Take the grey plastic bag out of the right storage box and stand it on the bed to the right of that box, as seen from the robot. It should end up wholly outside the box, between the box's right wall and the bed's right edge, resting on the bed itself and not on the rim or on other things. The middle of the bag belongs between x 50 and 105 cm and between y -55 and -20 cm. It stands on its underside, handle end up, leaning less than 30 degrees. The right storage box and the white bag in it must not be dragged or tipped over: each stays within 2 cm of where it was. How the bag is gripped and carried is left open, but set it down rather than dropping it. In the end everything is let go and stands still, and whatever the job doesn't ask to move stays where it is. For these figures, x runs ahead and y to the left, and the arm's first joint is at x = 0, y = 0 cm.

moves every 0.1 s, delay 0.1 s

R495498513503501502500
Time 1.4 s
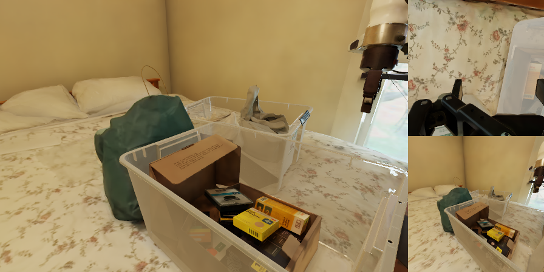C524 R607550390489597477439476425088e695460320

R490495527506502503500
R486493540509503505500
R485491548510504505500
R485491552510504505500
R485491554510504504500
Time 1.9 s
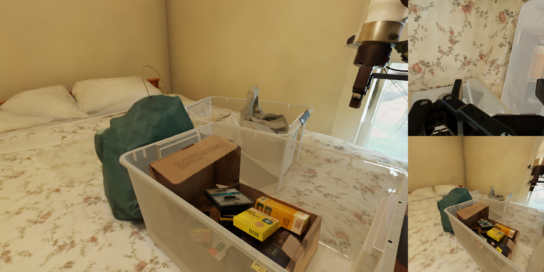C524 R603548399483598486437478425088e693459321

R485491555511503504500
R484491555511503504500
R488493543509502503500
R489493543509502503500
R488492546509503503500
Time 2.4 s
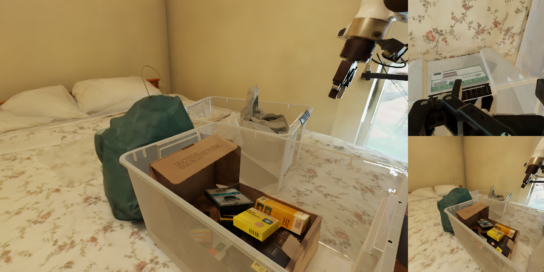C524 R597545415476597499435483426088e687456326

R486491551510503504500
R490493543508502503500
R489494544509502503500
R488493546510502503500
R486491551511503504500
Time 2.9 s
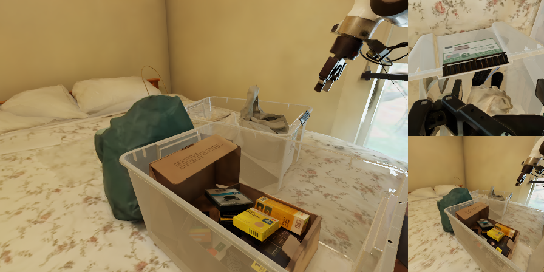C524 R592543429471595510432487428088e683454331

R489493542509502502500
R489493543509502502500
R487492546509503503500
R486491552511503504500
R489493543509502503500
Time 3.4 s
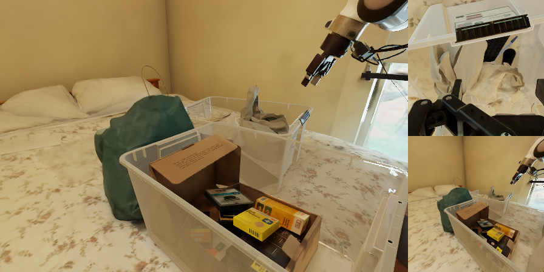C524 R587540444466592522430491430088e677453336

R488493544509502503500
R487492546509503503500
R485491551510503504500
R488493542508502503500
R487493543508502504500
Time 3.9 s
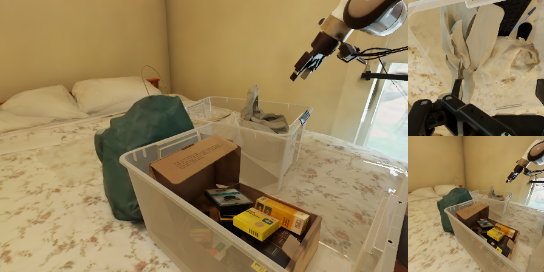C524 R582537458463587534427495432088e672453343

R486493542508503504500
R486492541508503504500
R487493538507502504500
R490495527505501503500
R492495524505501502500
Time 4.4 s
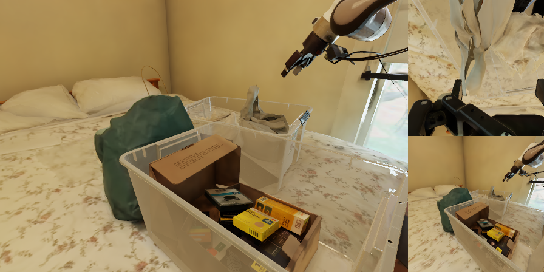C524 R578536470461582542425498434088e666453349

R493495521504501502500
R493494520504501502500
R494495519504501502500
R495495518504501502500
R495496517503501502500
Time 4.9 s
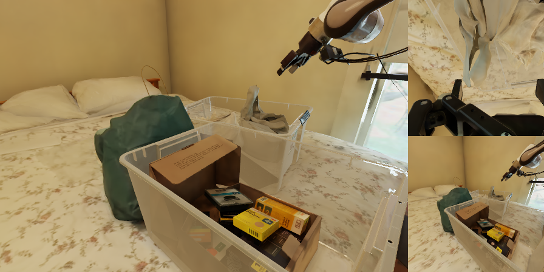C524 R576535476460579546424500435088e663454352

R495496517503501502500
R495496517503500502500
R496496514503500502500
R497497511
R498497508
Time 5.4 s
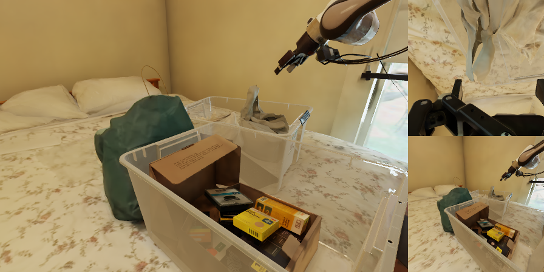C524 R575534479459577549423500436088e661454354

R499497507
R499497506
R499498505
R499499503
R499500502
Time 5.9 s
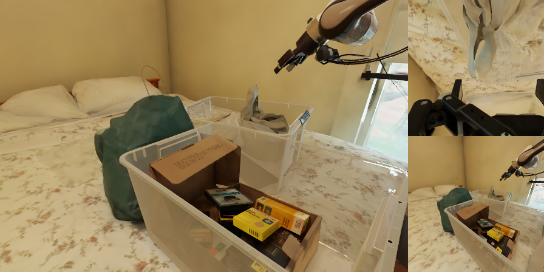C524 R575533481459576550423500436088e661454355

hold
hold
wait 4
R494509509
R488518519499499500500
R487520522
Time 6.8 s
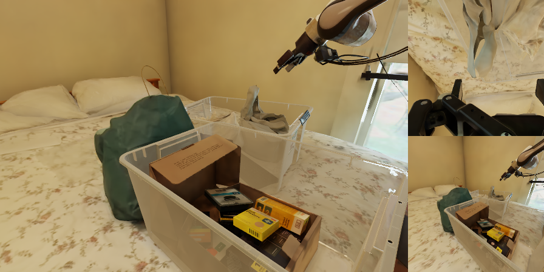C524 R574534482458576550423500436088e659455356

R484525529
R481528533
R479530536501499499500
R483522528
R482523528
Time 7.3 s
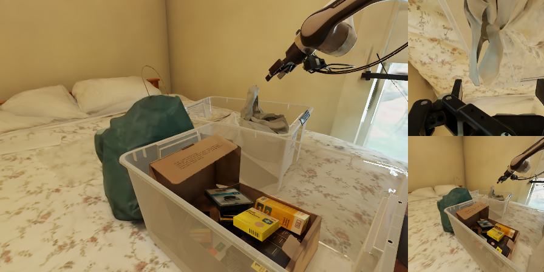C524 R569544491458577549424500435088e650459365

R480524529500498500500
R478527532
R483521526
R483522525
R483520522
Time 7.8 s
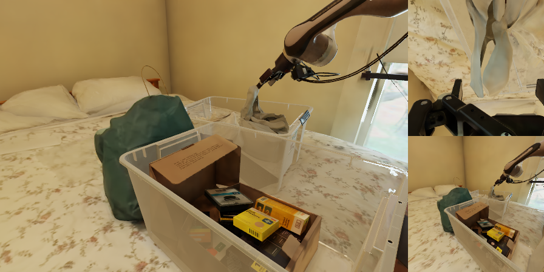C524 R563553500458577548425500434088e642465375

R484519520
R485518519500499501500
R490512515
R491509513
R493507511
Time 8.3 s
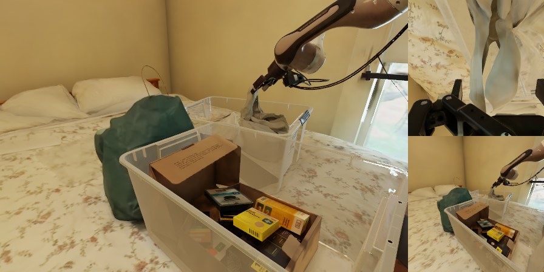C524 R558560505458577548426501433088e637471381

R493506509
R493507509
R494507508
R494507508
R495507508
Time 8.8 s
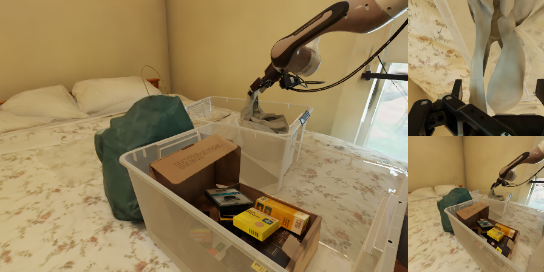C524 R556563507458577548426501433088e635474384

R496505507
R497502506
R498500504
R499499503
R500499502
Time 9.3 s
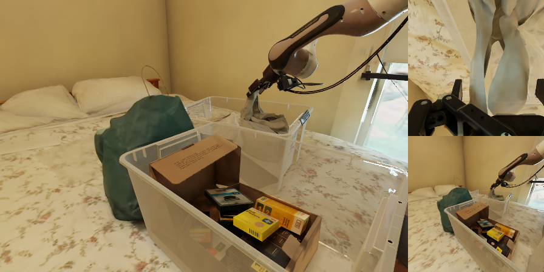C524 R555564509458577548426501433088e634476385

hold
hold
hold
hold
hold
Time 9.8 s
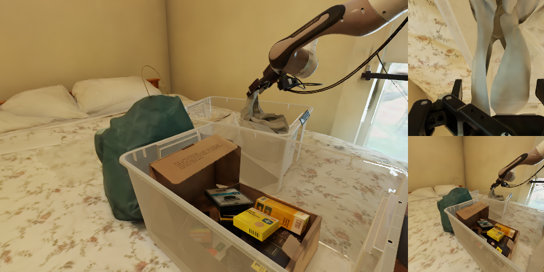C524 R555564509457577548426500433088e635476386

R499501500500499500460
R500500500500499500460
R500500500500499500460
R501500500500500500460
R500500500500500500460
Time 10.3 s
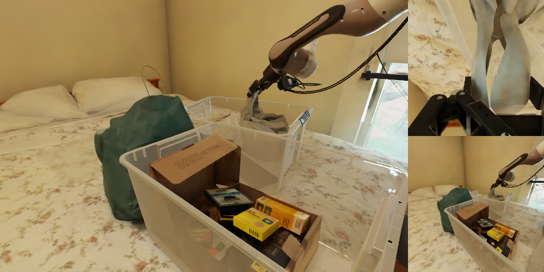C524 R555564509457577547426500432063e635476386

R500500499500500500460
R500500499500500500460
R500500499500500500461
R500500499500500500470
R500500500500500500479
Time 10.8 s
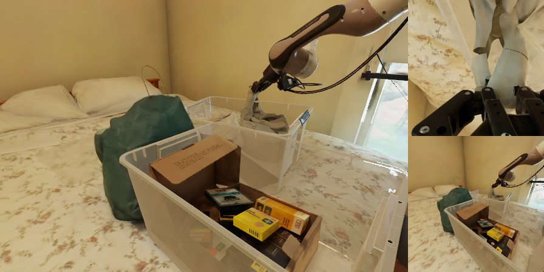C524 R555564509457577547426500432018e635476386

R500500500500500500487
R500500500500500500487
R500500500500500500487
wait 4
R505493494
R509485488
R517472479
R525461470
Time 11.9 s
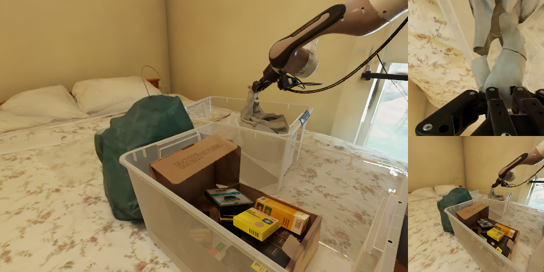C524 R555563509456576547426500432014e636475385

R529444464
R531430462
R526442468
R522437473
R519433479
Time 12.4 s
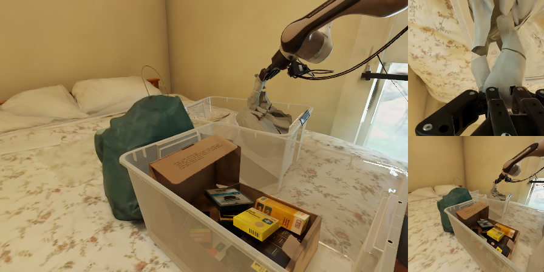C524 R560547502455576548427500432014e643466376

R516425483
R514418486
R512413489
R510412492
R510413494
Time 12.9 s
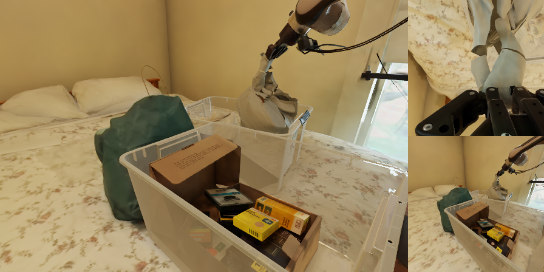C524 R563523498455576547428500431014e650460367

R509415495
R510416497
R510416498499502500490
R514422501
R519427504
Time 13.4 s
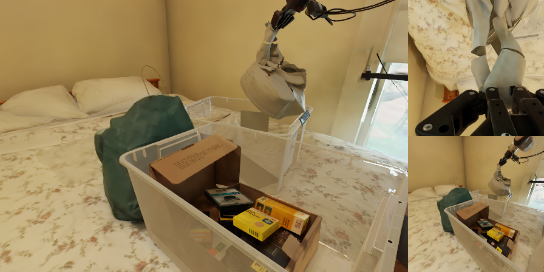C524 R564494496454576546429499430014e654458364

R522438507500503499490
R523446508500504499490
R518463508500504498490
R512477507500503498490
R507488506500503498490
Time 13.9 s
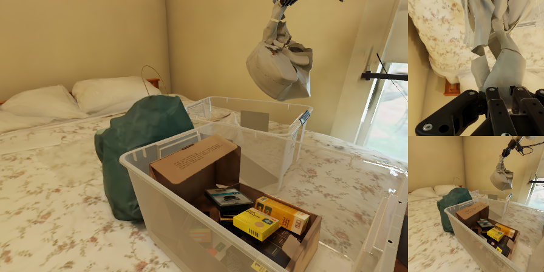C524 R569476497453576546429499430014e654458365

R506492505500503499490
R507492505500503499490
R507490504500503499490
R507490502500503499490
R505493501
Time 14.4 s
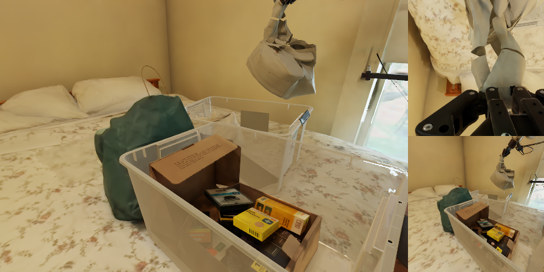C524 R570475498454576546428499430014e654458366

R503497501
hold
R501502500
R500502500
hold
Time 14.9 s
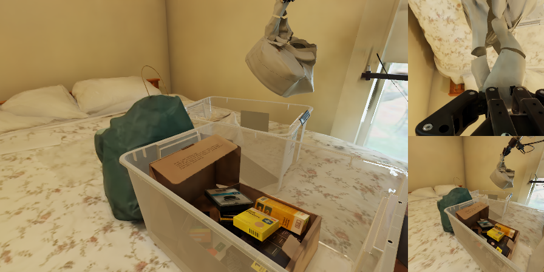C524 R571473499456576547427500432014e654458366

hold
hold
R509500506
R519499512
R530499520
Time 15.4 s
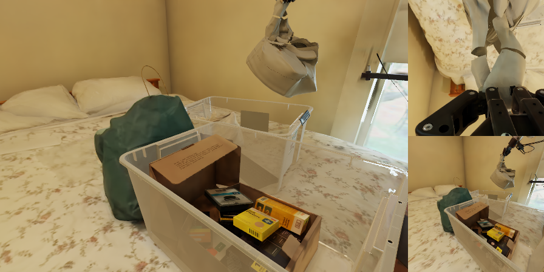C524 R572474499456576547426500432014e654458366

R536498525500500500490
R530498523
R529498524
R529498524500497502490
R531498527501497502490
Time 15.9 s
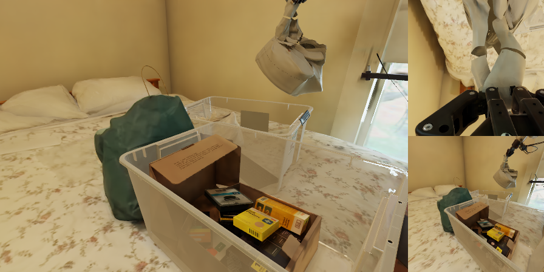C524 R586473507459577548424500435014e655459369

R522497520501497502490
R521497521501497502490
R522497521500497502490
R527496525500497502490
R521497521
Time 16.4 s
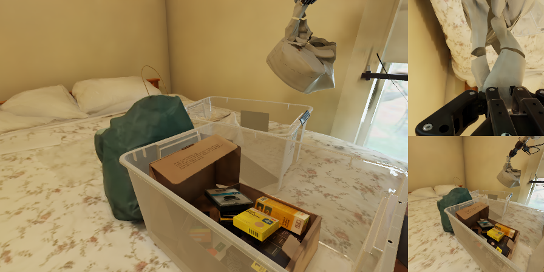C524 R599474515459577548424500435014e656461373

R522497523
R524498525502498501490
R531499529
R524499523
R524505524
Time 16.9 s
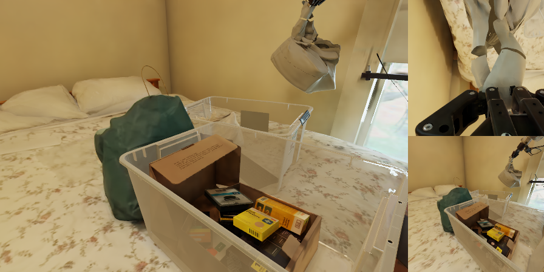C524 R610474523459578548424500436014e657464380

R523510524501498502490
R526514526501498502490
R519511520501498502490
R516517518501498502490
R513524516501497503490
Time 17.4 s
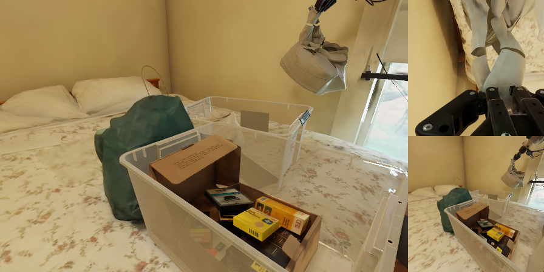C524 R621479531460578548423500436014e658467386

R515530517502498503490
R512524514502498503490
R510529512503499503490
R507533509503499503490
R506540507503500503490
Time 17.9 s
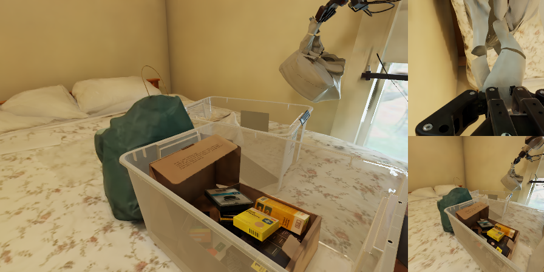C524 R626490536460579547423500436014e659470389

R504532504503499503490
R500534501503499503490
R497536499503499503490
R495542498503500504490
R495532496503500504490
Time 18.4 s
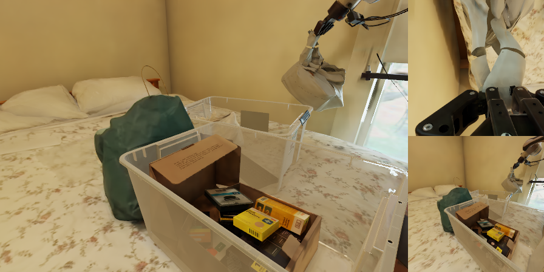C524 R629504539461579547423500436014e658470389

R496534495503500503490
R497535494503500503490
R498541494503500503490
R499532494503500503490
R500534494503500502490
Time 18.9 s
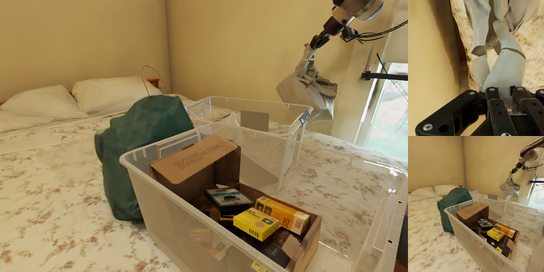C524 R627519539460579547423499436014e657470389

R499536495503500502490
R499542496503501502490
R496546501503501502490
R495546506503501502490
R494538508503501502490
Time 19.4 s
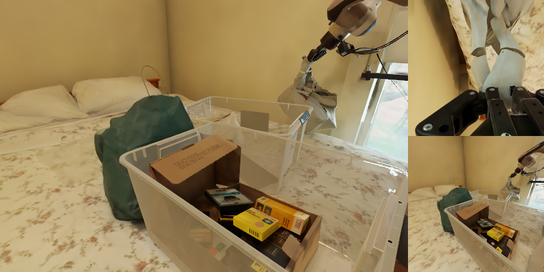C524 R627534540460578548423499437014e656471391

R494531512503501502490
R495525513
R496520515
R498517516
R500512513
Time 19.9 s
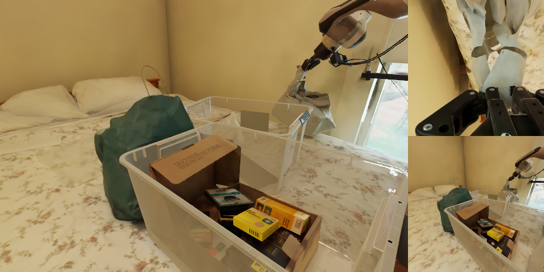C524 R623544543460578548422499437014e654475395

R500511512
R500509511
R499510510
R499512510
R499514510
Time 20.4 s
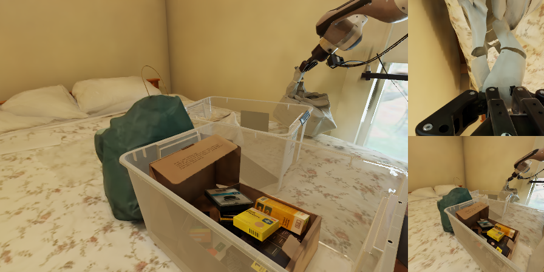C524 R622545547460577549422500437014e654478398

R499516510
R500516507
R501515505
R501513503
R502511502
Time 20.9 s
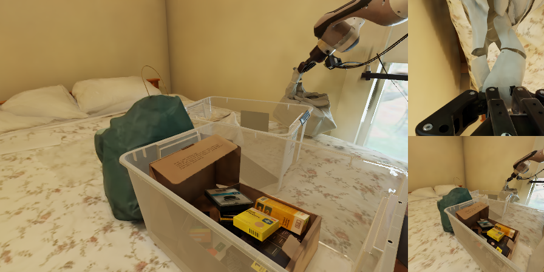C524 R622547549460577550422500437014e653481400

R502511501
R502511501
R502510501
R502508500
R501504499
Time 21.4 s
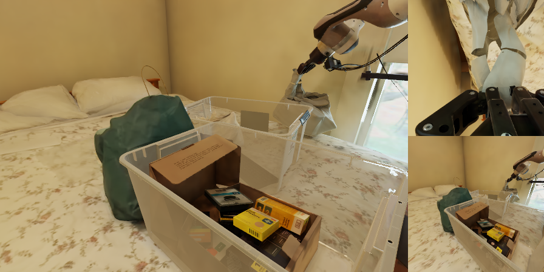C524 R622549550459576550422499438014e653482401

R501501498
R500499497
R500499497
R500499497
R501500496
R501500496
R500499497
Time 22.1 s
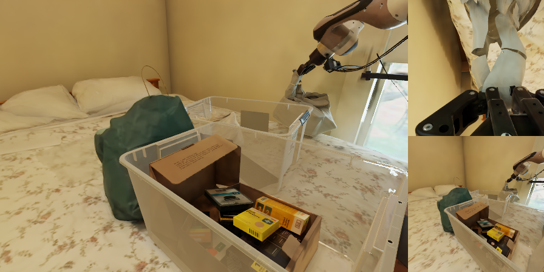C524 R622550550459576550422500437014e653482401

R500498497
R500498497
R500499497
hold
hold
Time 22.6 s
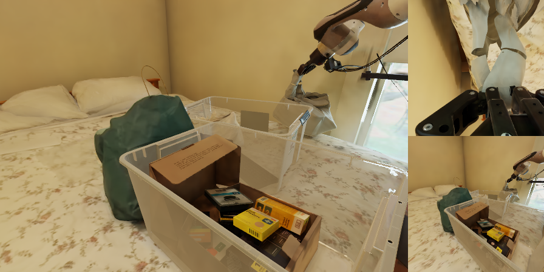C524 R622550550459576550422499437014e653481401

hold
hold
R500500501500500499540
R500499501500500499540
R500499501500500499540
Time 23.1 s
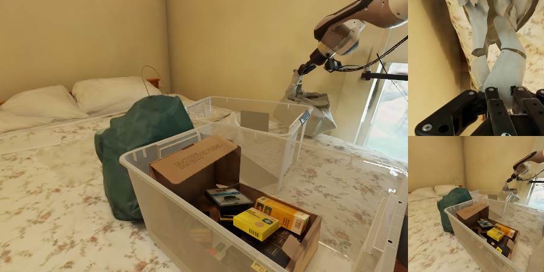C524 R622550549459576550422499437019e653481400

R500499501500500499540
R501499501500501499540
R502499501500501499540
R502499500500501499539
R502499500499501499530
